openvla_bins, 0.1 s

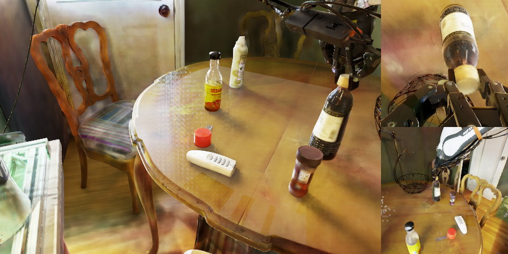R 341 -100 568, 30 73 61, -36 -51 78, 33. Camera 456, 1 -84 -55

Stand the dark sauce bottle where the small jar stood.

128 128 128 128 128 128 0
